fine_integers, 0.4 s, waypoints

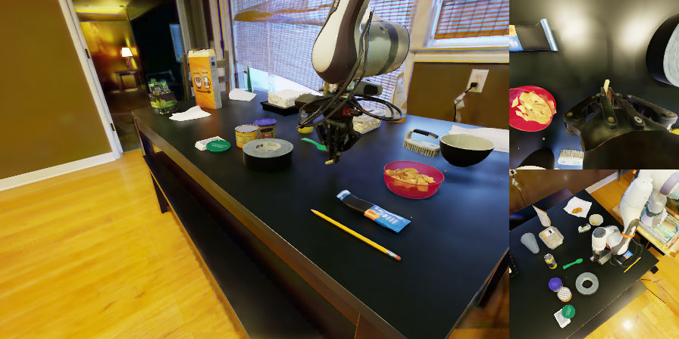R 528 -29 38, 2 0 -100, 100 -3 2, 12. Camera 170 513 330, 71 -53 -45, -62 -78 -7
52812,-2941,3839,22426,21775,240,1235

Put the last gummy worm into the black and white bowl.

43076,-14016,11117,17246,26264,-22,4
